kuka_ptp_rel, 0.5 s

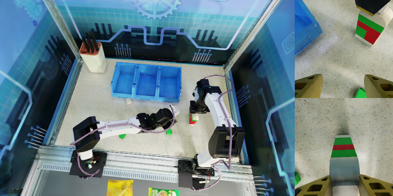R joints 4 95 76 -70 1 2, 294 -290 119, 1 -1 -100, 4 -100 1, 31. L joints -65 106 75 -11 -13 -12, 244 -142 143, 50 -56 -66, -75 -66 -1, 47. Camera -84 -30 980, 46 3 -89, 9 -100 1

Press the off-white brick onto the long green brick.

R: PTP_REL {A1 0.16, A2 -0.13, A3 -0.14, A4 0.01, A5 0.00, A6 0.16}
R: GRIP(27.3)
L: GRIP(47.5)
